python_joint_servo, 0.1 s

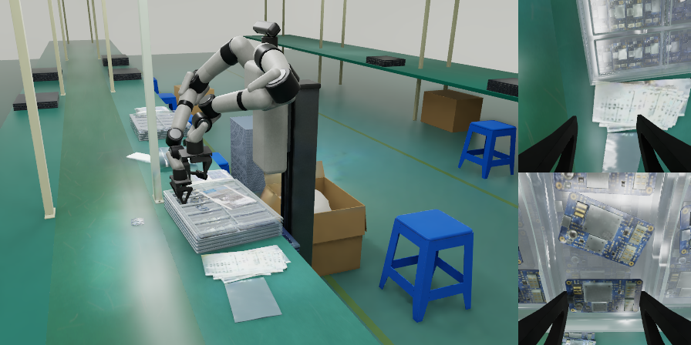R joints -49 37 -86 -89 -63 -30 -46, 365 -103 89, -1 0 -100, -10 99 0, 59. L joints -51 73 -69 -140 0 54 -57, 350 166 283, -5 -9 -99, -100 -2 5, 49. Torso joints 680. Base. Camera 648 1681 853, -31 -89 -34, -95 32 0
right.servo_j([-0.857, 0.643, -1.508, -1.556, -1.105, -0.521, -0.805])
right.gripper.move(0.059)
left.servo_j([-0.897, 1.274, -1.211, -2.445, 0.001, 0.951, -1.001])
left.gripper.move(0.049)
torso.move(0.680)
base.move(0.000, 0.000, 0.000)

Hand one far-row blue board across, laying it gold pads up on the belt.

right.servo_j([-0.892, 0.662, -1.488, -1.595, -1.055, -0.544, -0.798])
right.gripper.move(0.054)
left.servo_j([-0.855, 1.281, -1.149, -2.365, 0.163, 0.816, -0.958])
left.gripper.move(0.050)
